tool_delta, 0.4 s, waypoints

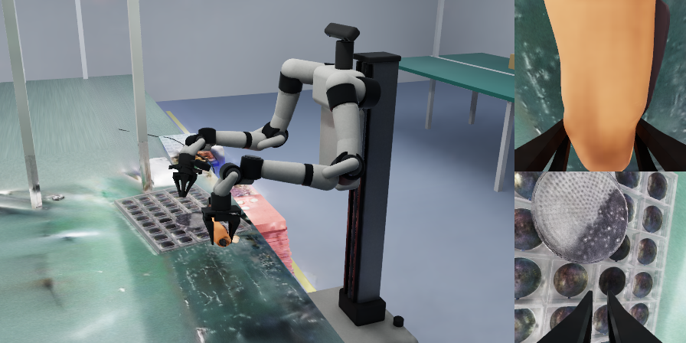R -252 732 1787, -9 83 -55, -69 -45 -57, 12. L -101 732 1443, 0 98 -17, 96 5 27, 48. Camera 826, 0 34 94, 100 0 0

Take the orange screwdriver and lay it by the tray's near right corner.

R508482463507512520521 L554511472502499497457
